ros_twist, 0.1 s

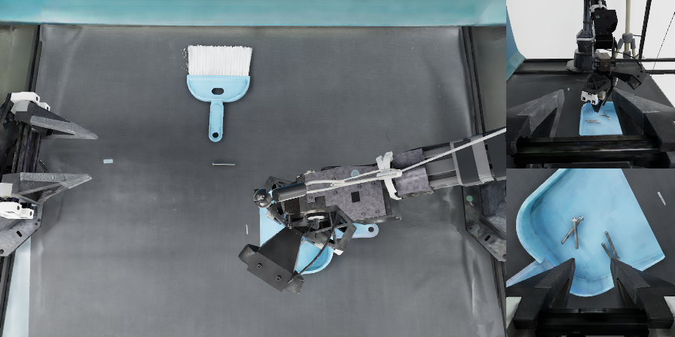R -40 -80 58, 1 -1 -100, 52 85 0, 34. L -1 206 287, 0 -100 2, -100 0 1, 48. Camera -171 -11 815, 28 1 -96, 1 -100 -1

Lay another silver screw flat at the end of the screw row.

right_twist: {linear: {x: 0.006, y: -0.011, z: -0.015}, angular: {x: 0.01, y: 0.00, z: -0.02}}
right_gripper: {position: 0.034}
left_twist: {linear: {x: 0.000, y: 0.000, z: 0.000}, angular: {x: 0.00, y: 0.00, z: 0.00}}
left_gripper: {position: 0.048}
